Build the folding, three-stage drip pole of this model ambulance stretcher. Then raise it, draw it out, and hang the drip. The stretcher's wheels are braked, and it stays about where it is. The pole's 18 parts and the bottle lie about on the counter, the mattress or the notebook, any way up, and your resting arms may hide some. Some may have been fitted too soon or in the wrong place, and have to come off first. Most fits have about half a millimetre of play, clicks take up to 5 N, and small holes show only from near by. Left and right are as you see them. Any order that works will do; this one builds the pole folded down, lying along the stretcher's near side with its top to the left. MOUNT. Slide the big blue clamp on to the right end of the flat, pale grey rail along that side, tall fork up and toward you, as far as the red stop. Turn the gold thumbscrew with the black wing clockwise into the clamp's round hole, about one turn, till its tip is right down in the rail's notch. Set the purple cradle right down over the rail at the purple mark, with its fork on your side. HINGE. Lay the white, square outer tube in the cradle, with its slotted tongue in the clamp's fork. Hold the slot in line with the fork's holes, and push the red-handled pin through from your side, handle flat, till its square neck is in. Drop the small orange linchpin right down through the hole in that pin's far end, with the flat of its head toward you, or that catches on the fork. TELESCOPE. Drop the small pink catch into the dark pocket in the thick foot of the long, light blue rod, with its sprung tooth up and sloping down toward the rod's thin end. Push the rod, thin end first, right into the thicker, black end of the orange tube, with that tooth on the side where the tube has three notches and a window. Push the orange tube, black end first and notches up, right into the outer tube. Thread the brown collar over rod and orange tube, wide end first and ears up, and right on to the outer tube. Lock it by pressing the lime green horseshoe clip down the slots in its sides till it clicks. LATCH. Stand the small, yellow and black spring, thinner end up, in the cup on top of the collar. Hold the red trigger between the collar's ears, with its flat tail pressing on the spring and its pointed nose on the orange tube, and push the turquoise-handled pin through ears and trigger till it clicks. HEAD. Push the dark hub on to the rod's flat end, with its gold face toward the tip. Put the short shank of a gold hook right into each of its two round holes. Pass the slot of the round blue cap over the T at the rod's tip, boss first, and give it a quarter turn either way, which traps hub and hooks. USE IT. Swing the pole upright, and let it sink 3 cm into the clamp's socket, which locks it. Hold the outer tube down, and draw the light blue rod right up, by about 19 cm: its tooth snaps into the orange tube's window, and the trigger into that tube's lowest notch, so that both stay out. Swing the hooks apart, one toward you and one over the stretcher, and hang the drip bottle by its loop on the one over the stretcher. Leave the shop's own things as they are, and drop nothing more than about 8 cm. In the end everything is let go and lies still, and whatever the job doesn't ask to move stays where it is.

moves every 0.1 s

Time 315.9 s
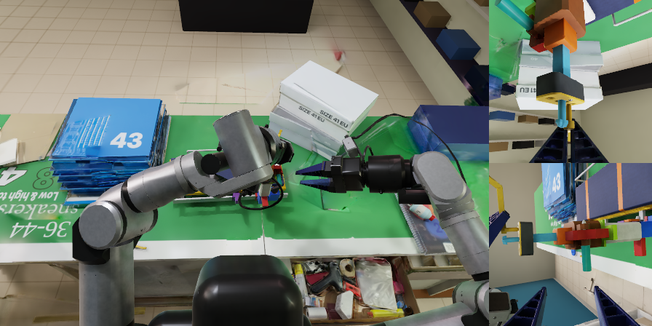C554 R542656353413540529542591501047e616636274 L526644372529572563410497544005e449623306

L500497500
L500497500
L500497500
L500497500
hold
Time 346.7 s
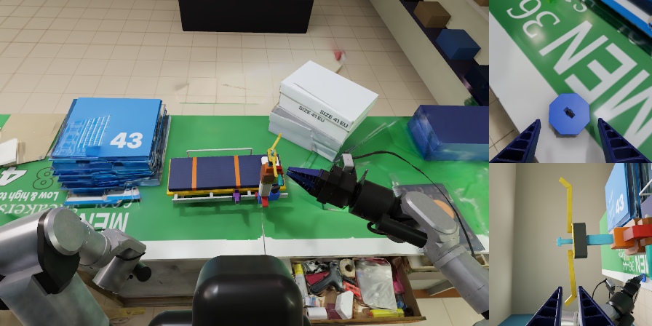C554 R533645352412499548499600500017e621641260 L392726332440567544559500581056e421613291

L497504503
L496504503500501500500
L496504503e486507499
L495504502e485508499
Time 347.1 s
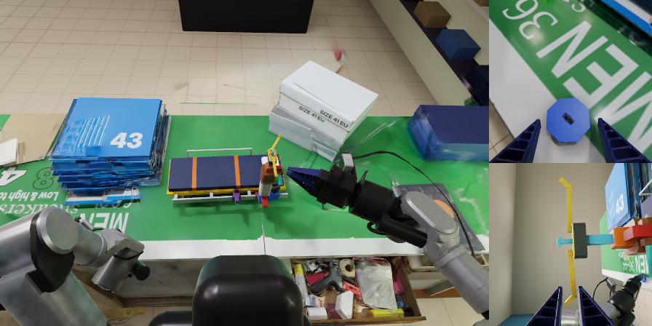C554 R533645352412499548499600500017e621641260 L391728334441567544560500580056e418615291

L496504502
L496504503
L497503502
L499501501500500500460
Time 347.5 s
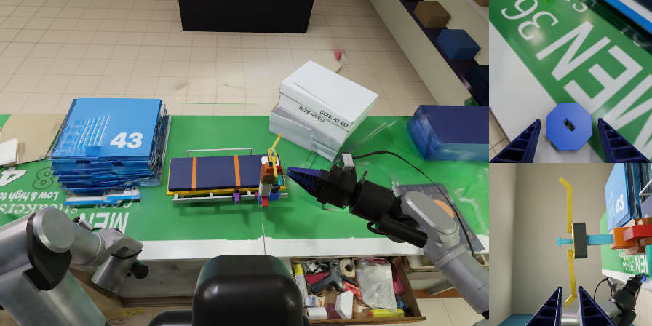C554 R533645352412499548499600500017e621641260 L390729334441567544560500580050e416616291

L500500501500500500460
L500500501500500500460
L500500500500500500460
L500501500500500500460
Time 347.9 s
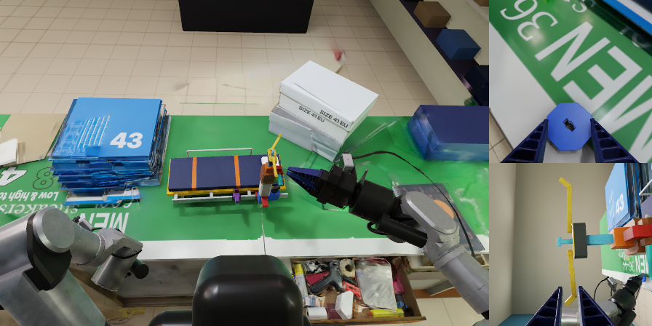C554 R533645352412499548499600500017e621641260 L390729335441567544560500580041e416616291

L500501500500500500460
hold
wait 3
R501497498506496498500 L501485500
R502495495513491496500 L502470501499501501490
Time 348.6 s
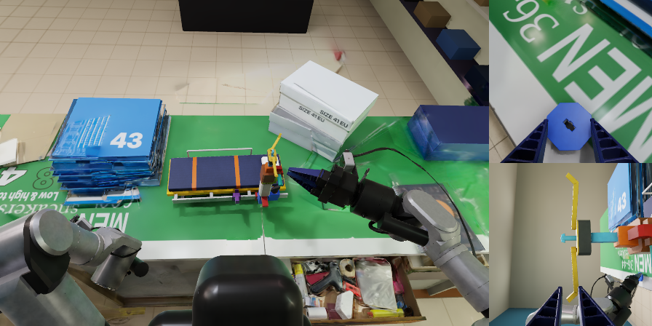C554 R533644351410497544500600506017e621640262 L390726334441568544560501580041e417614288

R504494495519488495500 L509455508500506503490
R506492494522486495500 L514449510501509504490e505472457
R506491496520487495500 L516450511501509504490e501478458
R505493497518488495500 L517455509501507504490
